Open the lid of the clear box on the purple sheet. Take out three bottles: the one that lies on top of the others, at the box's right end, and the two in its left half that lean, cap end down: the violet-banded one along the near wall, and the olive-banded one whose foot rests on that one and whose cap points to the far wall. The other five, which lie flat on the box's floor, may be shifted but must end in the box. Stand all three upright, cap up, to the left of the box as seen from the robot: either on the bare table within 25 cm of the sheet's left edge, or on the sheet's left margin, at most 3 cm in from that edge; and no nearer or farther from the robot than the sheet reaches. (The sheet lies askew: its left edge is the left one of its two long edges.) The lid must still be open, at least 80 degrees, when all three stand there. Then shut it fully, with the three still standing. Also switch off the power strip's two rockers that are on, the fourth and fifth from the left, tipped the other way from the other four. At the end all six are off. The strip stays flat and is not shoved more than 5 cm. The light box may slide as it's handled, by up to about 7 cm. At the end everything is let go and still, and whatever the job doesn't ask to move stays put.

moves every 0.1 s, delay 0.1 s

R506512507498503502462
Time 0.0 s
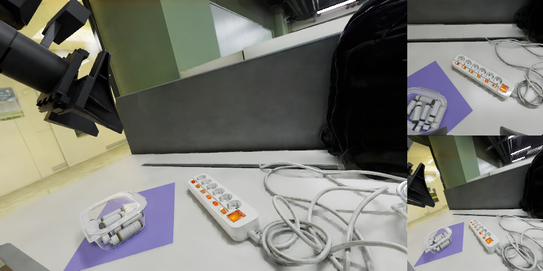C513 R458511332540565564585499447075

R511524514496506503462
R516537520494509505478
R513536514493509506500
R514535514493510506505
R517532518495512505500
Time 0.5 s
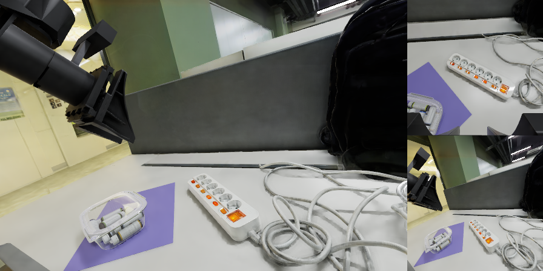C513 R463519338542569559581500441036

R518531520496512504500
R518535519494512505500
R517537519494512506500
R518536520495512505500
R519539517494513506500
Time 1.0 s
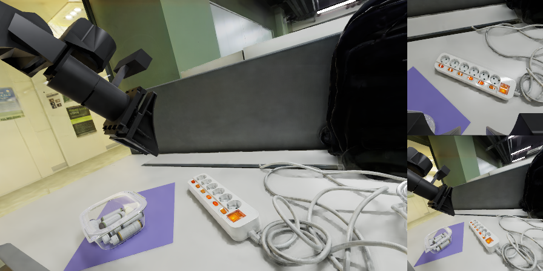C513 R471531347546574549573501431036

R522539515494515506500
R524538514495515505500
R523541514494515505500
R523543514493515506500
R522542512493514506500
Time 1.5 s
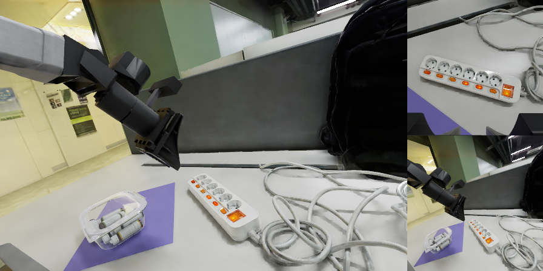C513 R478543356547580538562501422036

R521543510493515506500
R520542510493514506500
R518539510494513505500
R514533505495511504500
R511529503495510504500
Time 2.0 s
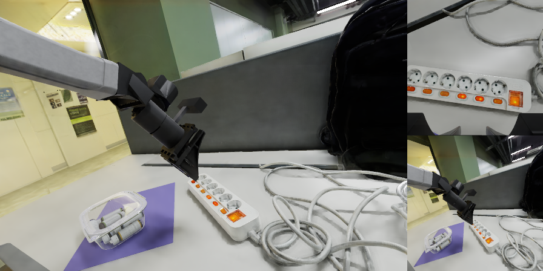C513 R484555363546584528551500414036

R510526502495509504500
R510525503495508503500
R508526500495507503500
R506525498495506503500
R505524497495505503500
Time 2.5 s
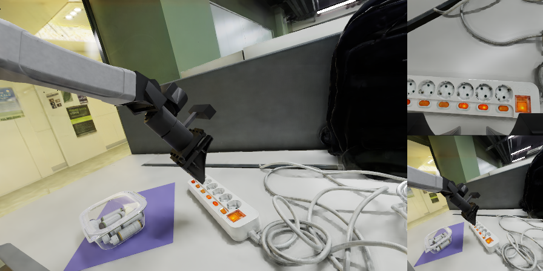C513 R487558367546586524546500411036

R505524497495505503500
R505524497495505503500
R505525497495505503500
R504523495495505503500
R503521493495504502500
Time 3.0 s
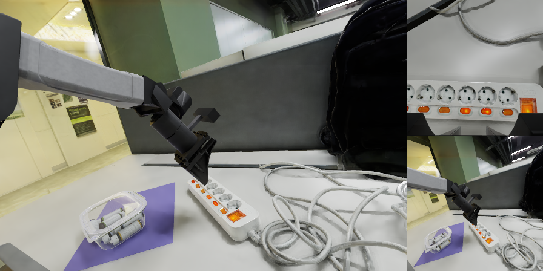C513 R488561369545587522543500410036

R503518492495503502500
R503517492496503502500
R503518492496503502500
R502519491495503502500
R502517492496502501500
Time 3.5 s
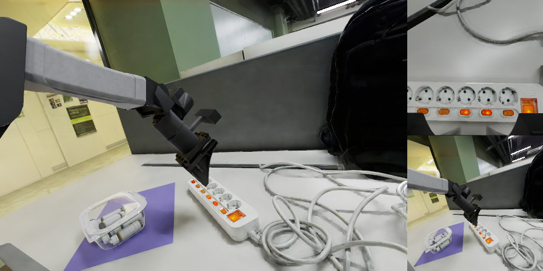C513 R489563369544587520542499409036

R501511495497501501500
R500503497
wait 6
R502506500
R504510500
R505513501
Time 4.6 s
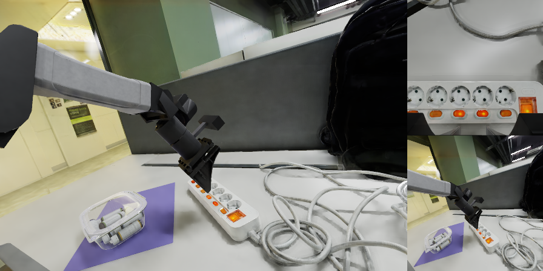C513 R489566367544588517541497409036

R506514502500498500500
R505512503
R504510503
R502508502
R500510502
